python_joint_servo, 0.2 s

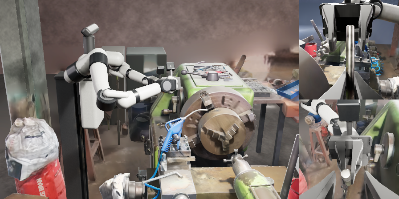R joints -33 49 -30 -117 44 14 -72, 396 19 59, -30 92 -26, 95 31 0, 36. L joints 10 72 -8 -140 55 -13 -37, 383 48 20, 30 -94 14, -95 -30 1, 9. Camera 494 -1751 610, -10 93 -34, 99 11 0
right.servo_j([-0.582, 0.861, -0.523, -2.047, 0.768, 0.236, -1.253])
right.gripper.move(0.036)
left.servo_j([0.183, 1.250, -0.146, -2.450, 0.966, -0.229, -0.639])
left.gripper.move(0.009)

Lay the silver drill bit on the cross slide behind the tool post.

right.gripper.move(0.033)
left.servo_j([0.183, 1.250, -0.146, -2.450, 0.965, -0.229, -0.639])
left.gripper.move(0.000)
